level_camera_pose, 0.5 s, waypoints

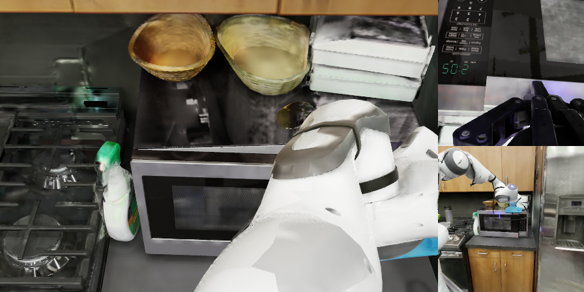R 233 654 566, -7 71 70, -99 0 -10, 0. Camera 953, 0 71 70, 100 -1 0
R558664391493571570401500490000

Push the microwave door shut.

R558664397493571570400500490000
